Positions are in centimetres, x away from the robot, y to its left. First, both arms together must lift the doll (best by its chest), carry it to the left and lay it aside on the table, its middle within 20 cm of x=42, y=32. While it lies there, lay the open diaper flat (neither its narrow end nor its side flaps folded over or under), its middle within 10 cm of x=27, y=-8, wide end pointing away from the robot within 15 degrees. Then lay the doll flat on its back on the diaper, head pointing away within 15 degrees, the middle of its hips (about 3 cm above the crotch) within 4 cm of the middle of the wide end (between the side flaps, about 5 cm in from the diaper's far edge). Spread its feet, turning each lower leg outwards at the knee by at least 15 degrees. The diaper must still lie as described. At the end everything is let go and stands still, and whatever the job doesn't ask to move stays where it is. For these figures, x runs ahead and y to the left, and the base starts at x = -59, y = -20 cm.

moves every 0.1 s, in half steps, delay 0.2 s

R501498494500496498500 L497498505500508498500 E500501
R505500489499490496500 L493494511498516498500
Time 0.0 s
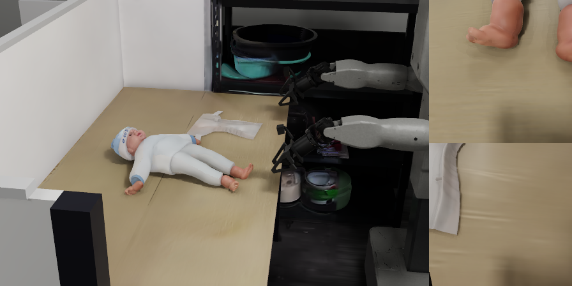C525 R564724836422560518512486598089e714695809 L545729690422562499513518597089e695695677 E500549

R507494479499480494500 L488488512495532495500
R511490476501474492500 L480482517495544493500
R512488474503472490500 L474474516493552491500
R514488472503470490500 L469470512493556491500e418456378
R514488470501468490500 L468470517493562491500e406446380
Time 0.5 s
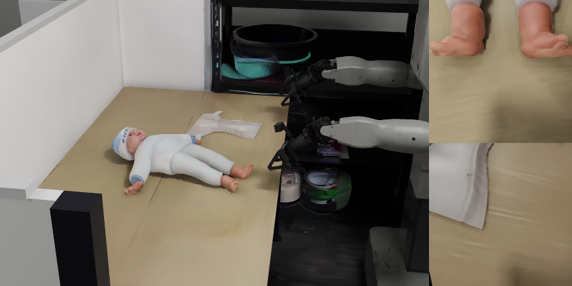C525 R566723830423564504494487599089e715693817 L544728696428567520540517590089e689691664 E500549

R514488472501468490500 L466470519493566491500e395436388
R511484476503468490500 L467468521491568491500e385430401
R508480473503468490500 L464466515491568491500e382428420
R508480473503468490500 L459464510491562493500e383432444
R503486490503482495500 L464468503493542495500e413450468
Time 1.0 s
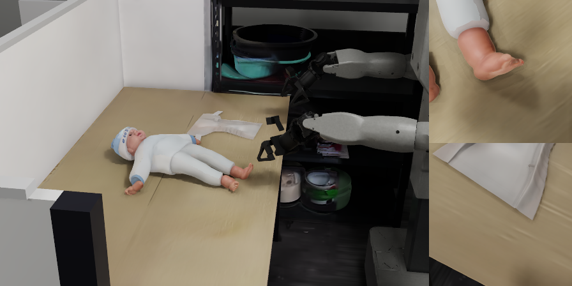C525 R570720819432571482465491593089e715689833 L540724703451573548579513560089e671681644 E500549

R503488492503482495500 L467472511493546495500e419456483
R509490477501474492500 L472476516495544497500
R509494479499480494500 L476480514495532497500
R499484496501484496500 L474476516497532496500
R500492500502488498500 L482482515498526498500
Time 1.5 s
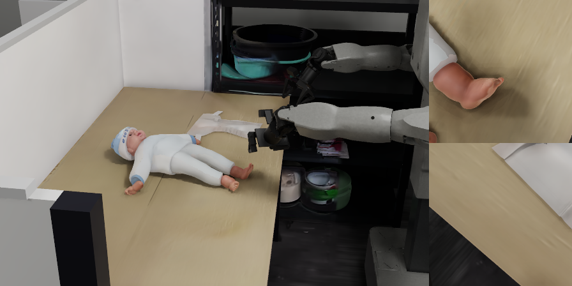C525 R573718812442575468446494584089e711684845 L535719706476577559596509527089e651670639 E500549

R504490483501480494500 L476482516495534497500
R507488477501474492500 L479480523497540496500
R504490483503480493500 L477482519497536496500
R495484495504484497500 L468470531497536496500
R502486486501478494500 L477476536497546494500
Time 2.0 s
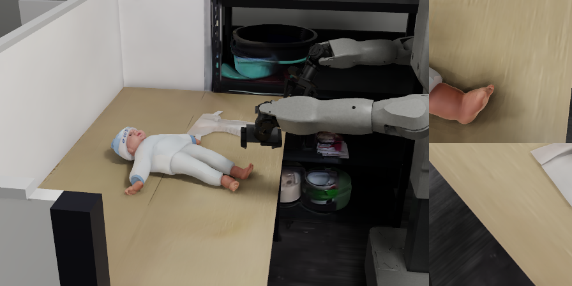C525 R574715806453578459433498574089e706680852 L533717707498579561600504498089e637663644 E500549

R508494483501478494500 L478482529497540494500
R497490494502486498500 L476478532500528498500
R494494503 L485486522500512500500
R499500504 L494496513
R501502504 L503506508
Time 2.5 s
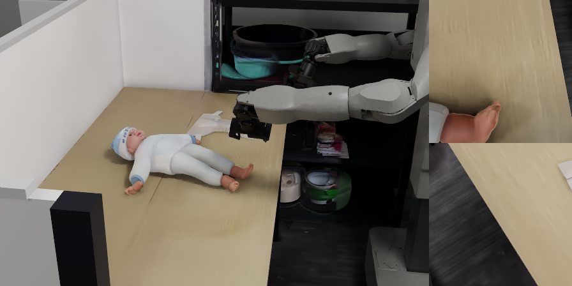C525 R575712802461580453424501565089e701676857 L528712712517579559596500472089e625657653 E500549

R501504504 L505506507
R501504504 L503504508
R501504504 L503504504
R502504502 L501500504
hold
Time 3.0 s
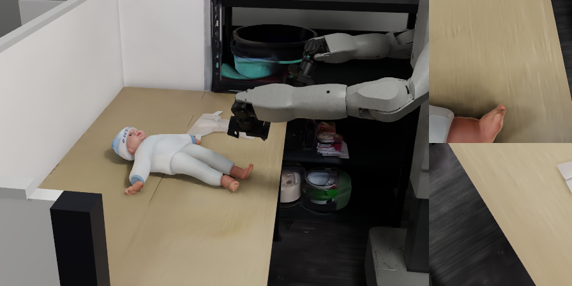C525 R575712803461580453424501565089e700676858 L528712712517579558596500472089e623657654 E500549

B505502500
B509504500
B513506501
B517508500
B518508500
B519508500
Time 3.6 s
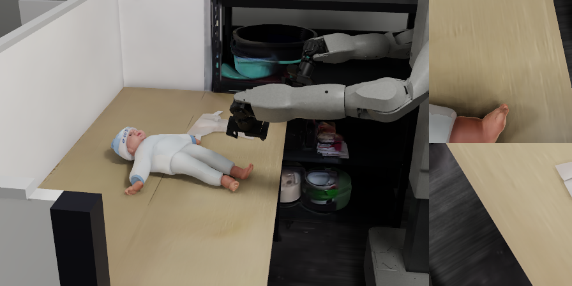C525 R573713802461580454424500564089e698675857 L526713712517579558596500472089e621657654 E500549

B519508500
B519509500
B519509500
B519509500
B519509500
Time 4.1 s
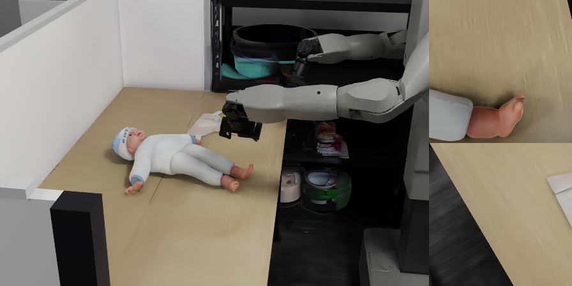C525 R567713801461580454424500564089e692675856 L520713711517579558596500472089e615657652 E500549

B519509500
B519509500
B519509500
B519509501
B519508500
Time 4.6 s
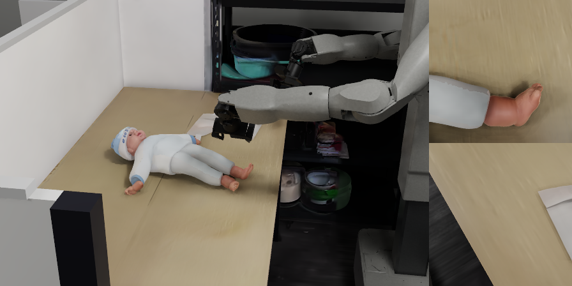C525 R561713799461580454424500564089e686675854 L514713709517579558596500472089e609657650 E500549

B519508500
B519508500
B519509500
B519509500
B519509500
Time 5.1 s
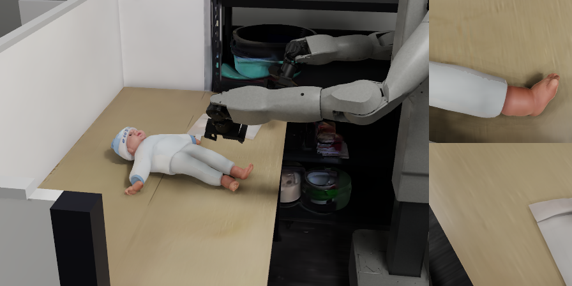C525 R555713797461580454423500564089e680675852 L508713707517579558596500472089e603657649 E500549

B519509500
B519509501
B519509500
B519509500
B518508500
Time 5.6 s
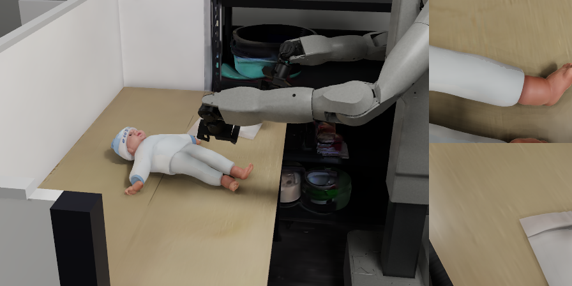C525 R548713795461580454423500564089e674675851 L502713705517579558596500472089e597657647 E500549

B518508500
B518508500
B519509500
B519509500
B519509500
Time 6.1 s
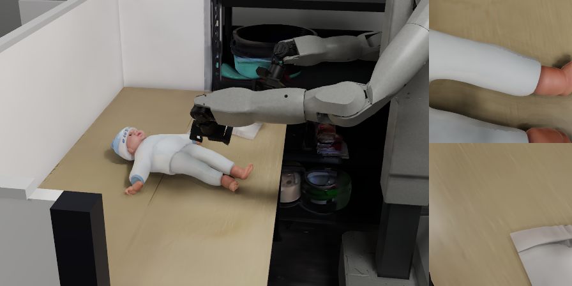C525 R543713794461580454423500564089e668675849 L496713704517579558596500472089e591657645 E500549

B519509501
B519509500
B519509500
B519509500
B519509500
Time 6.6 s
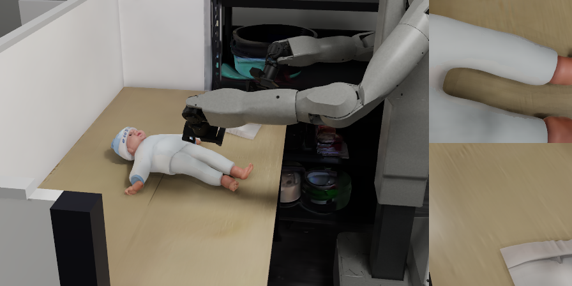C525 R536713792461580454423500564089e661675847 L490713702517579558596500472089e585657643 E500549

B519508500
B519508500
B519508500
B519509500
B519509500
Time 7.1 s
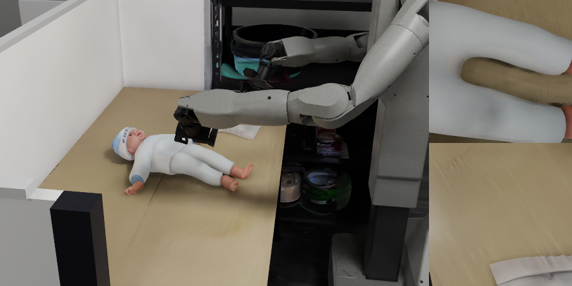C525 R530713790461580454423500564089e655675845 L484713700517579558596500472089e579657641 E500549

B519509501
B519509500
B519509500
B519509500
B519509500
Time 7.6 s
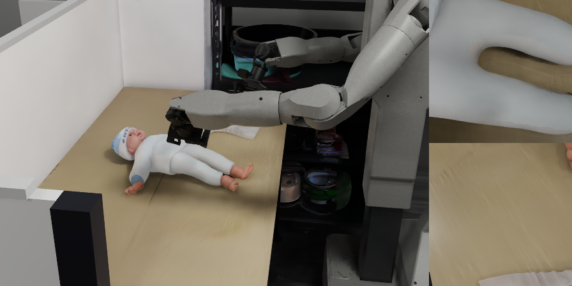C525 R524713788461580454423500564089e649675844 L478713698517579558596500472089e573657640 E500549

B519508500
B519508500
B519508500
B519509500
B518509500
